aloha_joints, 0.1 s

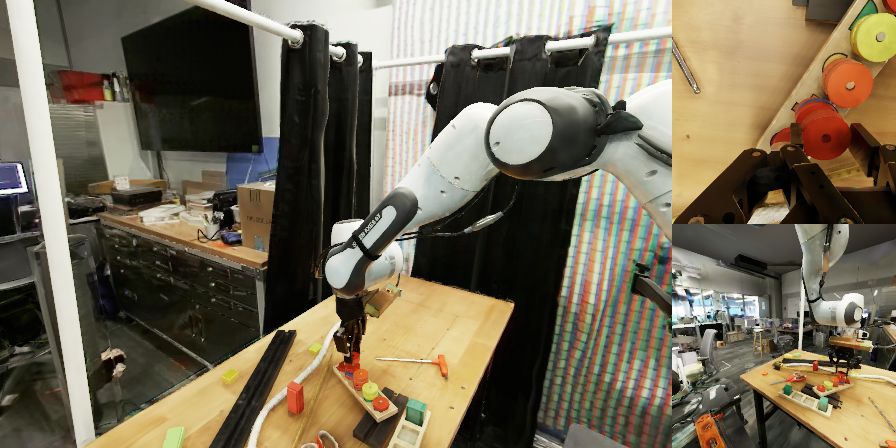R joints -10 40 7 -102 -5 139 -19, 635 -42 80, -7 2 -100, -30 95 4, 35. Camera 136 468 606, 71 -65 -25, -68 -74 -1
[-0.175, 0.704, 0.115, -1.784, -0.086, 2.420, -0.327, 0.44]

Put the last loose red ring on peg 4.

[-0.176, 0.713, 0.114, -1.773, -0.085, 2.416, -0.329, 0.00]
